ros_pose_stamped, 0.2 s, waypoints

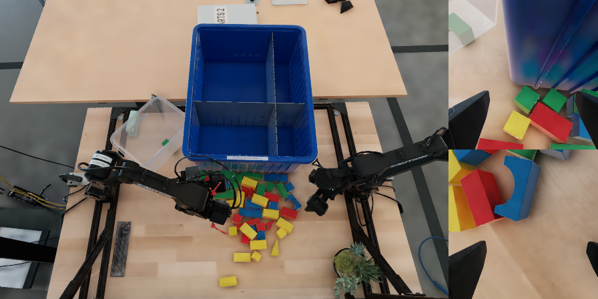R -52 -288 51, -20 38 -90, 70 -59 -40, 80. L 28 110 118, 74 -2 -68, 5 -99 9, 70. Camera -304 22 1037, 42 0 -91, -2 -100 -1
right_pose: {position: {x: -0.0523, y: -0.2879, z: 0.0515}, orientation: {x: -0.892, y: -0.394, z: 0.013, w: 0.220}}
right_gripper: {position: 0.0798}
left_pose: {position: {x: 0.0278, y: 0.1105, z: 0.1185}, orientation: {x: 0.915, y: 0.041, z: 0.401, w: 0.031}}
left_gripper: {position: 0.0703}

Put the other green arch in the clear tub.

right_pose: {position: {x: -0.0523, y: -0.2880, z: 0.0514}, orientation: {x: -0.892, y: -0.394, z: 0.013, w: 0.220}}
left_pose: {position: {x: 0.0297, y: 0.0759, z: 0.1041}, orientation: {x: 0.906, y: 0.001, z: 0.422, w: 0.036}}
left_gripper: {position: 0.0704}
